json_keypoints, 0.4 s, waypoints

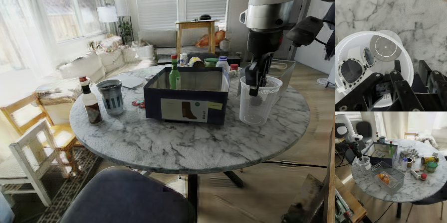R 368 52 133, 0 -12 -99, 3 99 -12, 33. Camera 245 569 339, 59 -64 -49, -76 -65 -6
{"arm": {"points": [368.4, 66.5, 252.2, 367.1, 25.4, 136.5, 368.8, 77.7, 129.9]}}

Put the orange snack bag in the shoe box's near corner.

{"arm": {"points": [373.4, 67.9, 256.1, 371.4, -0.5, 143.8, 375.0, 106.7, 130.4]}}
